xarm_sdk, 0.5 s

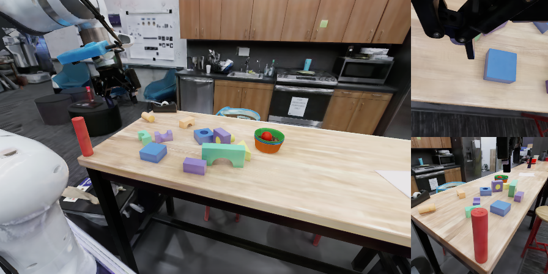R 336 108 217, -2 -22 -98, 24 -95 21, 88. Camera -39 -380 418, 78 40 -48, 46 -89 1
arm.set_servo_cartesian([336.0, 107.8, 217.0, 167.9, 4.0, 13.4])
arm.set_gripper_position(848)

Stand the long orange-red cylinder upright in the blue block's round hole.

arm.set_servo_cartesian([317.9, 174.4, 211.4, 172.8, 2.4, 13.4])
